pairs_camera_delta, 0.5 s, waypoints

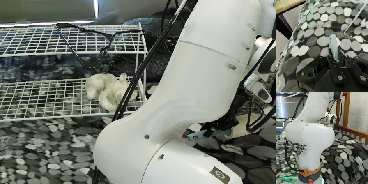R 205 117 1150, -58 79 19, -37 -47 81, 21. Camera 1081, 0 -87 -49

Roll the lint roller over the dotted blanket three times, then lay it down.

position x=-11 y=+41 z=+73 rotation rx=-1.2 ry=-4.3 rz=-2.2 grip=-21
